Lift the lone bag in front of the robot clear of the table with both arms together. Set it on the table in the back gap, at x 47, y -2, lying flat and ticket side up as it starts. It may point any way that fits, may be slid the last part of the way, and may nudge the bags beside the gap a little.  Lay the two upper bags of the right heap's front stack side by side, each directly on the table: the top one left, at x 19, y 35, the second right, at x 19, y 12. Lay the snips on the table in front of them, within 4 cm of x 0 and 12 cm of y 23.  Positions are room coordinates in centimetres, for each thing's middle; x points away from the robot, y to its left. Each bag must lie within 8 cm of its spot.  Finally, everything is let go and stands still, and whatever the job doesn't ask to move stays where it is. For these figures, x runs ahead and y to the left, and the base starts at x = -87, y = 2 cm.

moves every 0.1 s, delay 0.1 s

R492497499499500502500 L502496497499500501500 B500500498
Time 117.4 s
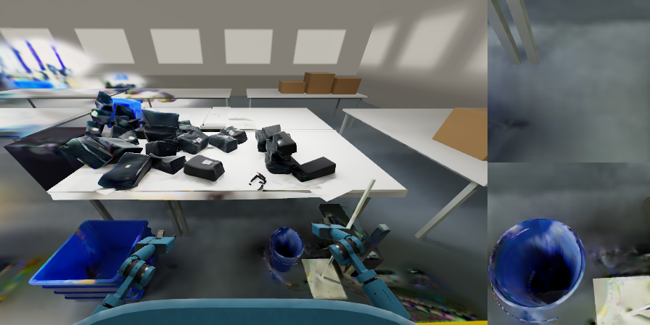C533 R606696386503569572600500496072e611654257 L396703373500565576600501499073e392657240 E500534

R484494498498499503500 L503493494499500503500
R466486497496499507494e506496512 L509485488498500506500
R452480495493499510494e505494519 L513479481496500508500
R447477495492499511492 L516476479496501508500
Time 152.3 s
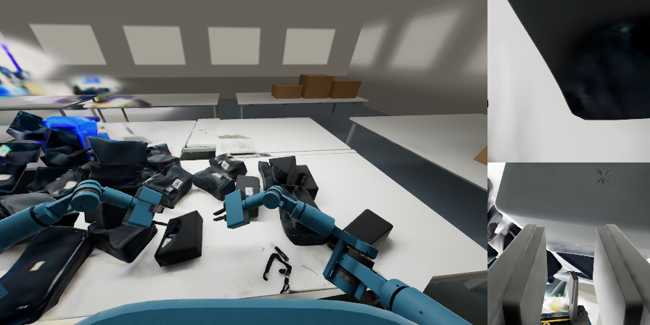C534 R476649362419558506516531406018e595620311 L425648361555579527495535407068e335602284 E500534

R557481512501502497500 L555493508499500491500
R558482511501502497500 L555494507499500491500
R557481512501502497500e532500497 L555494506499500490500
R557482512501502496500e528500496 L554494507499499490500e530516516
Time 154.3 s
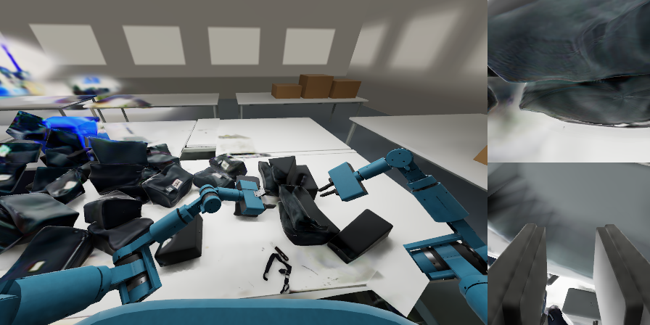C534 R597631382444580523513536407018e655607302 L540635376586541530524519405068e419627305 E500534

R522500503500502498500 L523496501499499497500
R510500501 L510498501e504494504
R503499501 L503499499e497495505
R501500500
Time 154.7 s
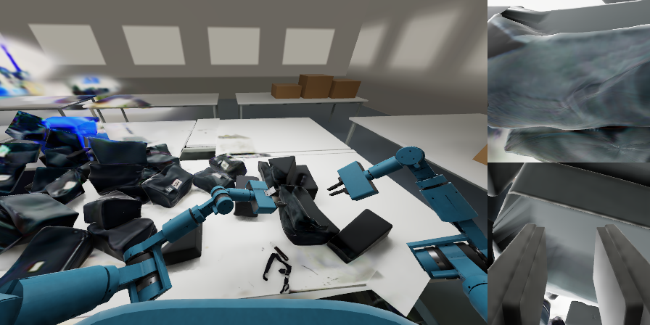C534 R603631383446581524511535407018e656607301 L546634376587539531526518405068e425626305 E500534

hold
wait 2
R499504500 L501504500499500501500
R497508501 L502509500498500502500
R494518501498500498500 L505518500496499503500
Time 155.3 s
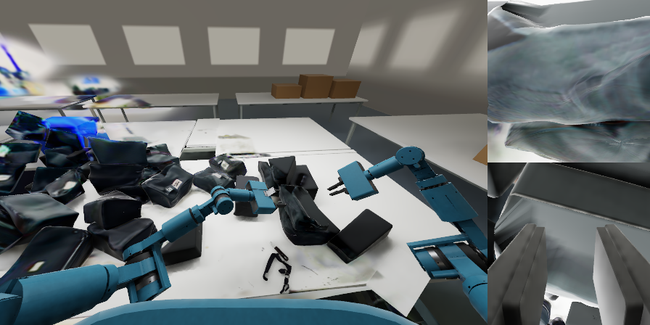C534 R603632384446581525511536407018e655608301 L546636377586540531526517405068e426625305 E500534

R493526501497500496500 L508526500495498503500
R491531501496500496500 L509530500495499504500
R490532501496500497500e483514503 L509532500495499504500e509494503
R491530501e484516500 L508528500497499503500e507496501
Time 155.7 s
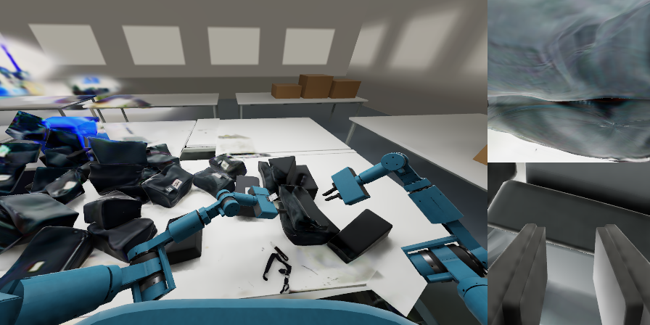C534 R600644384451585521513531406018e652611301 L549649377583547529527511404068e429625305 E500534

R491529500 L506528500
R495521499 L504520500
R498514498 L503513499
R499506499 L502506499
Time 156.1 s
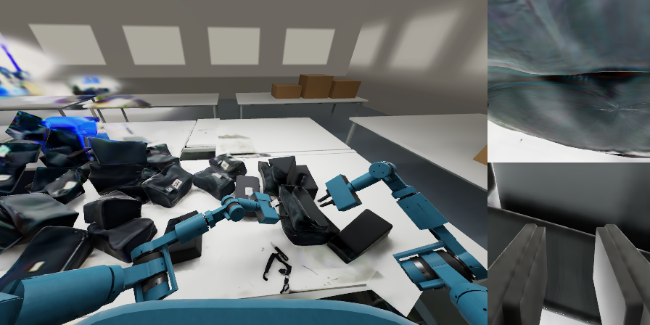C534 R597653384451585520513530406018e648615301 L551657377582549529527511404068e432624305 E500534

R499502500 L500502500
hold
hold
hold
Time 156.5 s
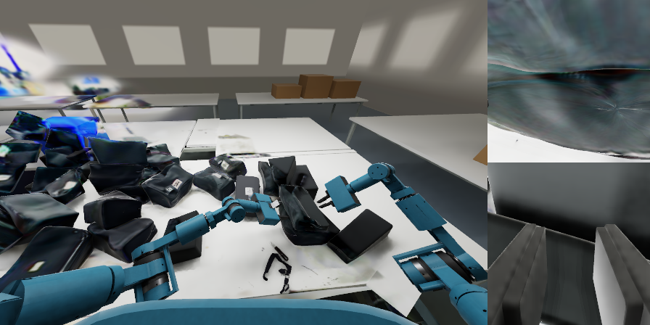C534 R597653384451585520513530405018e648616300 L551658377582549529527510404068e432624305 E500534

R499500499 L502500500
R497500499 L504500500
R493500499 L507499500
R491499499 L509499501
R492499499 L508499501
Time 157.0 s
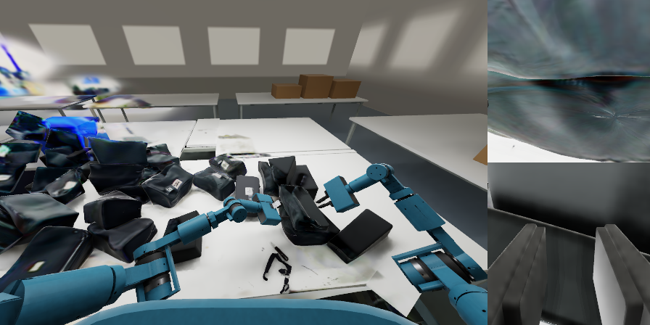C534 R595654384451585520513530405018e647616300 L554658377582549529527510404068e434623305 E500534

R494500499 L505499501
R497499499 L503498500
R498497499 L501497500
R495489497 L497489497
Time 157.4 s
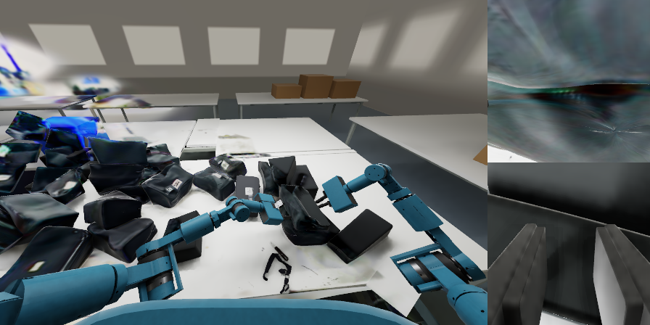C534 R594653384451585520513530406018e647617301 L555658377582549529527510404068e435622305 E500534

R493481494 L494480493
R491476492e495498505 L492476492
R491474491e494498506 L491475491
R492480494 L493481493
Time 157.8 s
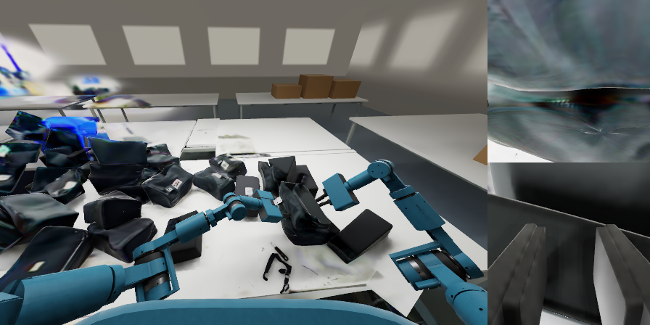C534 R590645380452585520513529405018e646616302 L552648374582549529527510404068e432624305 E500534

R495488497 L496488496
R497495498 L499495498
R499498499
Le498497503
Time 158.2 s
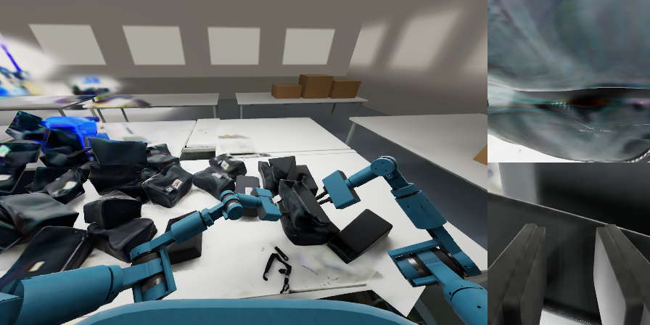C534 R589642379451585520513530405018e645616303 L551645373582549529527511404068e430624305 E500534

Le497497503
hold
hold
hold
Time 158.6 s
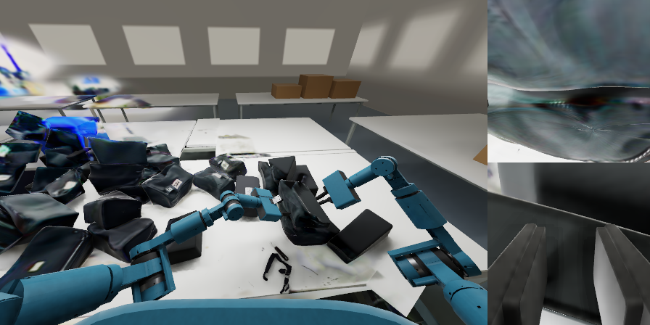C534 R589642379451585519513529405018e645616303 L551646373582549529527511404068e429624305 E500534

R494501497499501500500 L493501498499500501500
R487502494 L486502496499500503500
R473506488497500501500 L473504490499501505500
R462508483496501502500 L462506485498501507500
R455509480496501502500 L455509484498501508500
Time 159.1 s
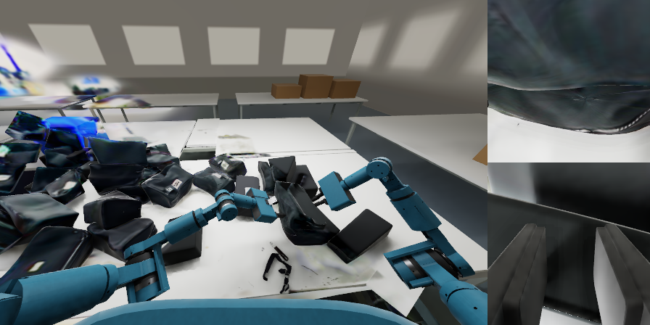C534 R579643375450585518511526404018e640619303 L541647369579555527526510404068e422626305 E500534

R453510479496501502500 L454509483498501508500e472512494
R453510479496501503500e470519497 L453509484498501509500e475512492
R453510479496501503500e469519496 L454508483498502509500
R452511481496501503500 L454509486498502509500
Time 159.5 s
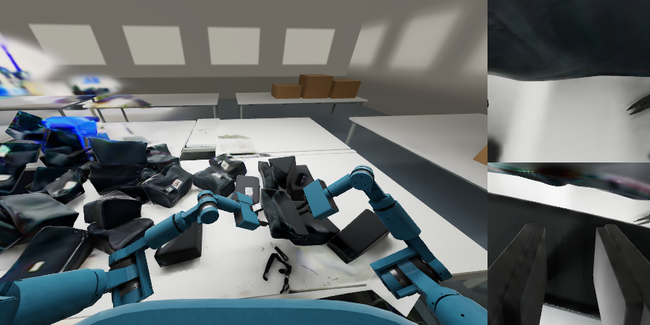C534 R560648366448584514507520402018e630625302 L521651361571566523522510403068e410630303 E500534

R452512483497502502500 L453511489498502509500e477505494
R452514485497502502500 L453511492499502509500e480506493
R452515486496502503500 L454512492498502509500
R452515488496503503500 L452514495498503510500
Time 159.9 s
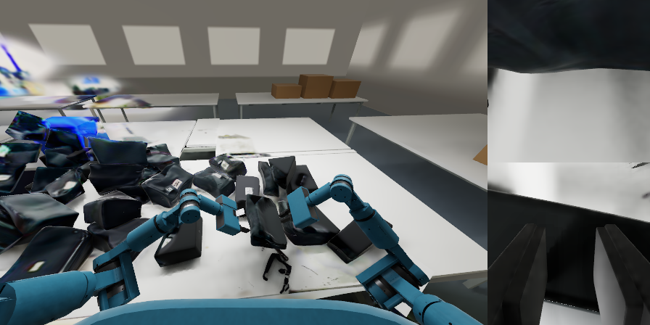C534 R540653359445583512503516401018e618631299 L501656356561577518517509402068e399630302 E500534

R452516490497503503500 L452514499499503511500
R452517492497504503500e462512491 L452515501499503511500e480496500
R452518493497504502500e461510490 L452516502499504511500e482497498
R450518493497504503500 L453516502499503511500
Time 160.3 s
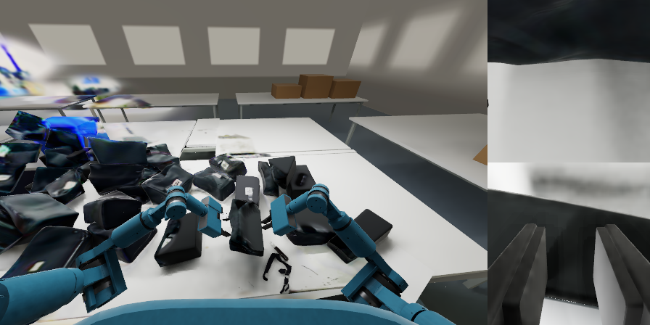C534 R520660356443581512496511401018e604636296 L480663355549586513510510401068e389628302 E500534

R450518494497504503500 L453516503500503511500
R460521496497503502500 L462519505500503508500
R470522499 L471521506499502505500
R484519501 L482519504e495506493
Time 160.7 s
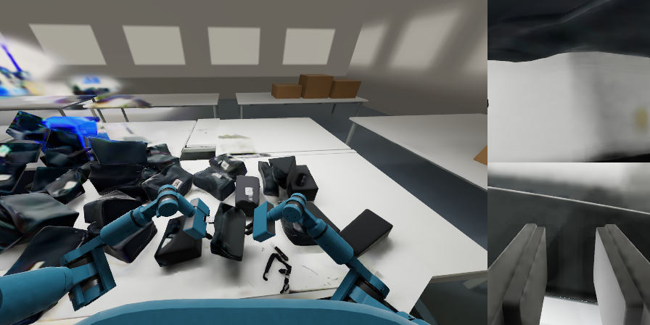C534 R503669355441580512491508401018e594637293 L463671357539592511505510401068e382627301 E500534

R494516501e505499502 L490516503e500508491
R500510501e511498504 L497510501
R504506501 L498505500
R502502500 L499502500
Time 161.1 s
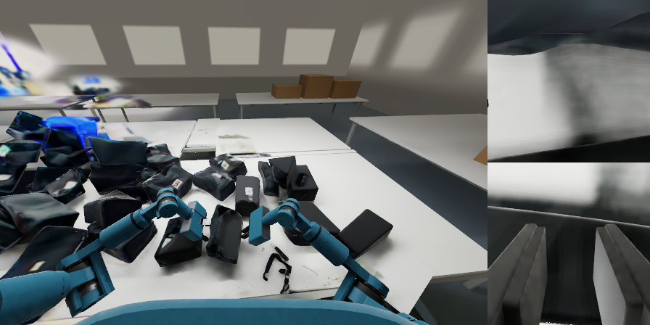C534 R501674355441580511491507401018e594638293 L461675357538592510504510401068e380628299 E500534

hold
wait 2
R507497497500502500500 L494497500501501500500
R513493494 L489493499501502500500
R515474495498502498500 L488474501
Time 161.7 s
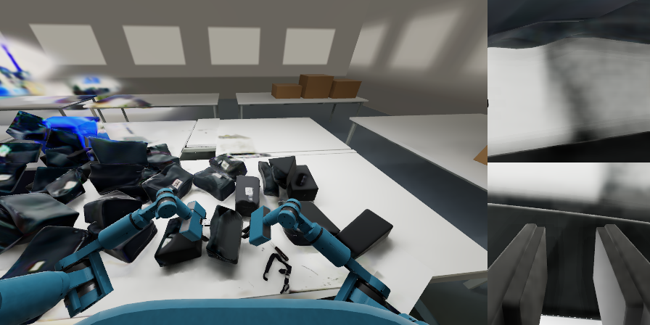C534 R504672354441580512490508401018e595637294 L459674357539592511503510401068e379627300 E500534

R514455498497502496500 L490456503
R511453511498508499500 L488459504
R511460520499514502500 L485469502
R513467526500519505496e506494508 L482478498
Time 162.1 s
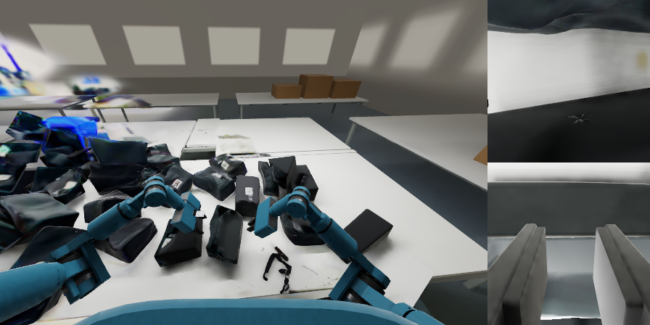C534 R510656357444582515477503403018e596634298 L454659357539592510502510401068e374621303 E500534

R514471531501523507500e507497504 L481484497
R516475534502524506495 L481488496
R515477534502524506500 L481487497
R516481535502524505495 L482487497
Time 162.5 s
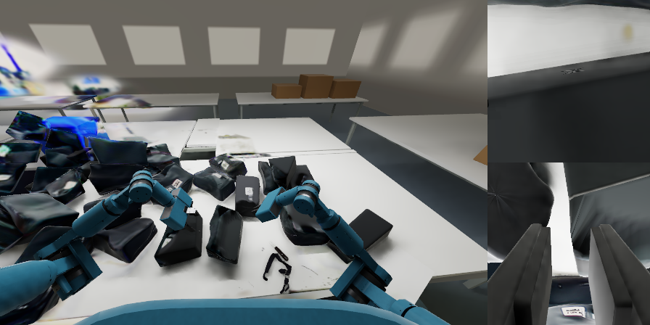C534 R516645371446576537444501417014e597633299 L446653356539592510503510401068e368618302 E500534

R517484536503524505500 L482488497
R518487537504524504500 L483489497
R519490538504524503500e495496504 L483489497500500501500
R519492539504524503500e495493506 L484490496
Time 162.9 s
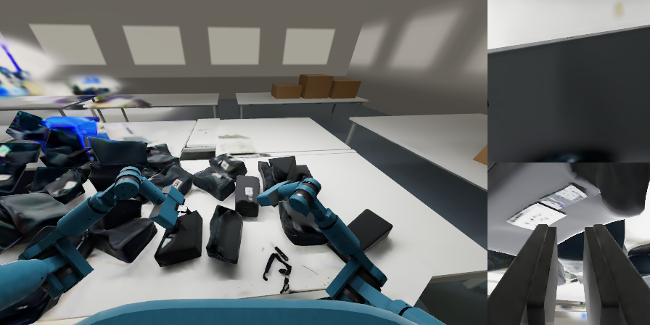C534 R524639387459570559417499444010e593632300 L439648354538592510503510401068e362615301 E500534

R521493541504524502500 L485489497
R520494538504523501500 L485490497
R518494536504522501500 L486491497
R512496525503515500491 L490493498500500501500e488489499
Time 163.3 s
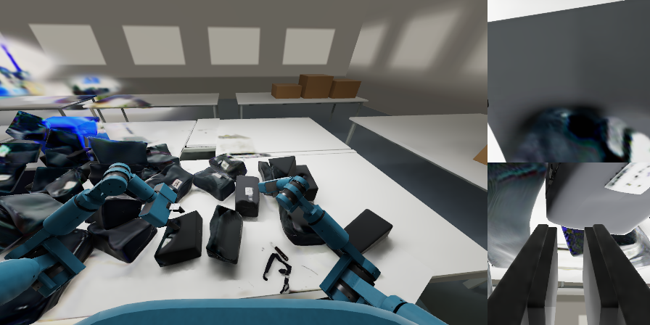C534 R533636405482565574403499477010e589629302 L433644352538592510503510401068e358612300 E500534

R506497515502508500491e503489511 L493495499e491490501
R503498507501504500500e507492508 L496498500
R504499503
hold
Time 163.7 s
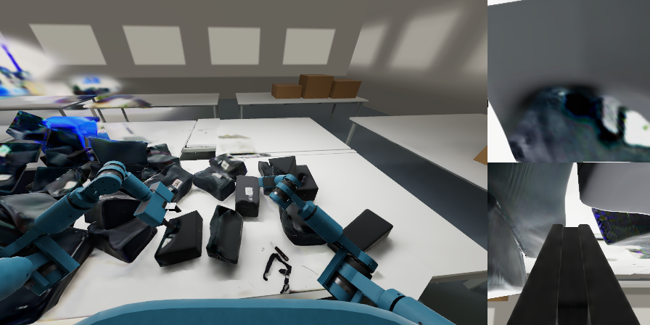C534 R535636409487564576401499484000e588626305 L431643352537592510502510401068e355610300 E500534

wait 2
R500501505
R501502511
R504504522
R506505530500501500500e505483515
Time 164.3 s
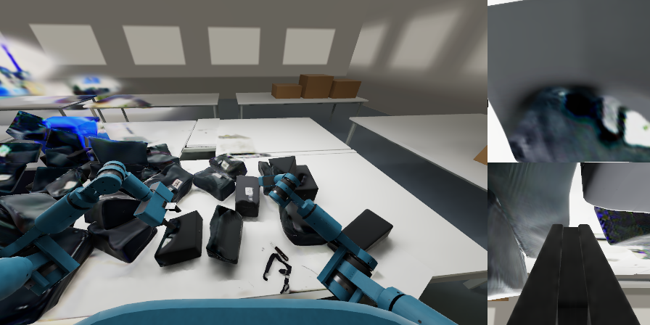C534 R535637414487564576401500484000e588624307 L431643352537592510502510401068e355610300 E500534

R507506535e503479517
R508507537500502500500 L500500499
R508506535
R507505533
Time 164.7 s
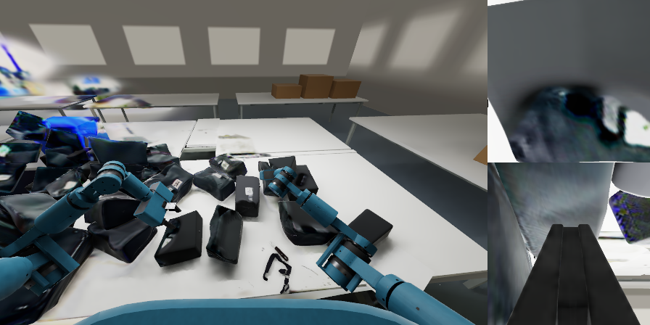C534 R538640429489564576401499486000e588617313 L431643352537592510502510401068e355610300 E500534

R509504522500501499500 Le495494500
R511503512 Le494494500
R511502502
R512502496
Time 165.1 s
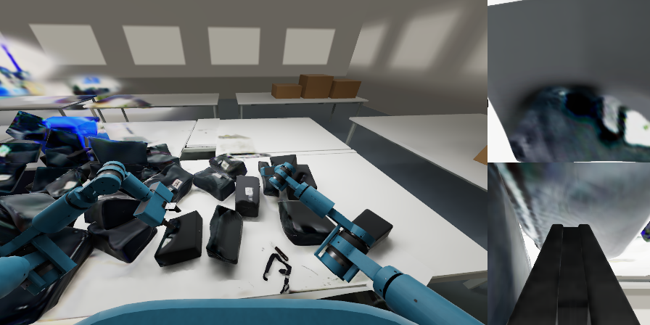C534 R541640435489564577401500486000e588613315 L431643352537592510502510401068e354609300 E500534

R511502493
R511502491e518507497
R510502490500499500500e519508496
R512502491
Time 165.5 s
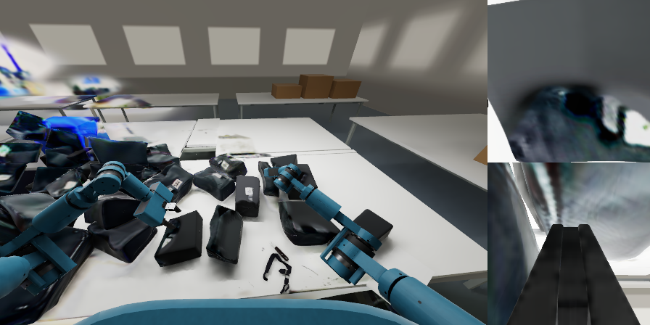C534 R545641432489563576401500486000e594616314 L431643352537592510502510401068e354608300 E500534

R511501491500499500500
R511501491 Le495493501
R511502492500499500500 Le494493501
R511502492
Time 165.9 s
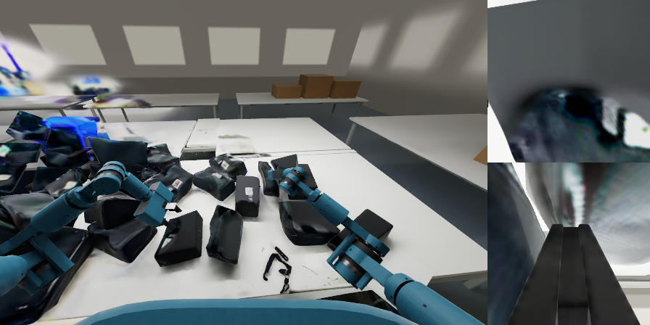C534 R550642428488563576401500484000e599619312 L431643352537592510502510401068e353607300 E500534

R508501494
R505501496500499500500
R502501498
hold
